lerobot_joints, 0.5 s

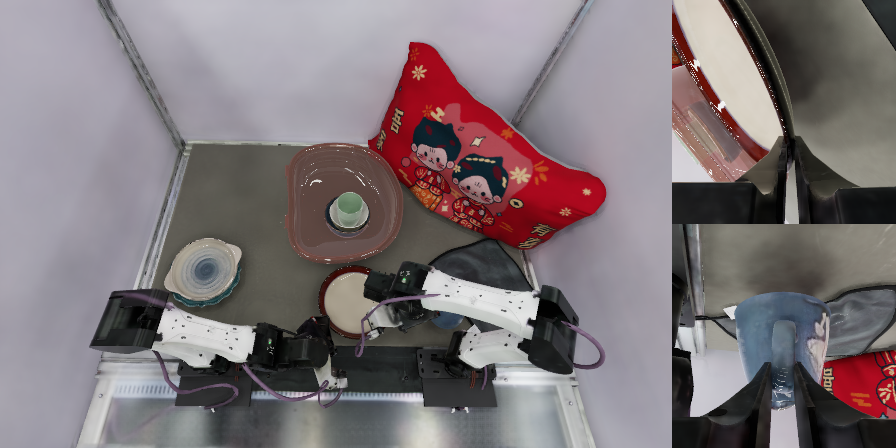R joints 64 75 53 -81 13 -43, 110 -226 121, 8 -30 -95, 95 31 -2, 15. L joints -94 70 25 -5 -28 62, 90 32 72, 43 -59 -68, -39 57 -73, 5. Camera -141 22 977, 50 -1 -87, 1 -100 2
{"right_j1.pos": 63.9, "right_j2.pos": 74.7, "right_j3.pos": 52.5, "right_j4.pos": -81.4, "right_j5.pos": 13.1, "right_j6.pos": -42.5, "right_grip.pos": 17, "left_j1.pos": -94.0, "left_j2.pos": 69.7, "left_j3.pos": 24.9, "left_j4.pos": -5.3, "left_j5.pos": -28.1, "left_j6.pos": 62.2, "left_grip.pos": 6}

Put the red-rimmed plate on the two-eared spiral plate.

{"right_j1.pos": 63.9, "right_j2.pos": 74.7, "right_j3.pos": 52.5, "right_j4.pos": -81.1, "right_j5.pos": 13.2, "right_j6.pos": -42.5, "right_grip.pos": 0, "left_j1.pos": -107.6, "left_j2.pos": 63.1, "left_j3.pos": 25.8, "left_j4.pos": -23.2, "left_j5.pos": -39.2, "left_j6.pos": 44.1, "left_grip.pos": 0}
